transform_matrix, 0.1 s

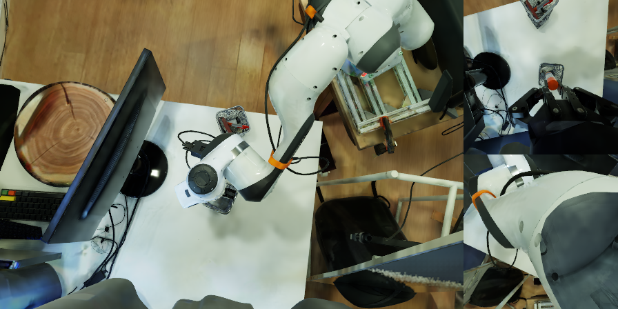R 610 280 217, -4 -2 -100, -77 63 2, 27. Camera 602 420 1529, -6 -17 -98, -94 33 0
matrix: -0.632 -0.774 -0.043 0.610 -0.774 0.633 -0.021 0.280 0.043 0.020 -0.999 0.217; gripper: 0.027

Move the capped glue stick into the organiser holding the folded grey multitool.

matrix: -0.676 -0.735 -0.055 0.617 -0.732 0.678 -0.061 0.292 0.082 -0.001 -0.997 0.222; gripper: 0.000
